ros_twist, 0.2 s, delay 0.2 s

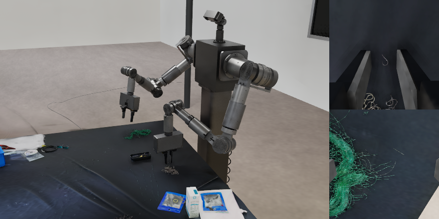R 496 -264 90, 17 7 -98, 38 -93 0, 80. L 397 229 12, 0 0 -100, -100 -9 0, 19. Camera 946 1677 872, -32 -88 -34, -94 34 0

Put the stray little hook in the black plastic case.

right_twist: {linear: {x: 0.000, y: 0.000, z: 0.000}, angular: {x: 0.00, y: 0.00, z: 0.00}}
right_gripper: {position: 0.080}
left_twist: {linear: {x: 0.002, y: 0.000, z: -0.006}, angular: {x: 0.02, y: 0.01, z: 0.02}}
left_gripper: {position: 0.013}
